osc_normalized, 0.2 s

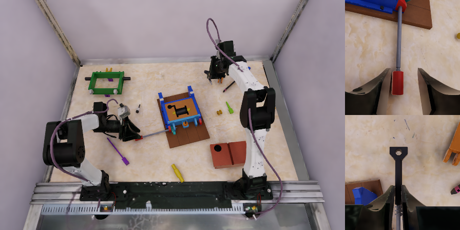R 546 -185 106, 59 26 -77, 3 -95 -30, 9. L 252 169 61, 11 -94 -33, -90 -24 36, 39. Camera -159 -17 945, 49 3 -87, 0 -100 -3

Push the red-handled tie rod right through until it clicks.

[-0.151, 0.014, 0.024, 0.105, 0.148, -0.117, 1.00, -0.034, 0.084, -0.053, -0.028, -0.186, 0.030, 0.06]
